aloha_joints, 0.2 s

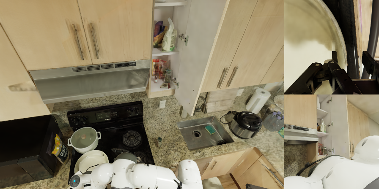R joints 73 72 -11 -80 -15 154 5, 331 596 104, 28 -5 -96, -94 17 -28, 47. Camera -218 289 1463, 74 -16 -65, -21 -98 0
[1.270, 1.249, -0.188, -1.405, -0.269, 2.690, 0.083, 0.53]

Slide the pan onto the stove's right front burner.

[1.284, 1.260, -0.207, -1.388, -0.274, 2.684, 0.117, 0.48]
